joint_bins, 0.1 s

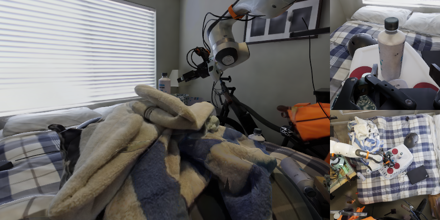R joints -28 29 -16 -96 104 148 70, 655 -506 401, 88 -17 -44, -21 -98 -4, 89. Camera 439 432 479, 30 -92 -24, -95 -31 1

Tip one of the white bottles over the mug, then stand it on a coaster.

129 132 128 132 128 130 129 255
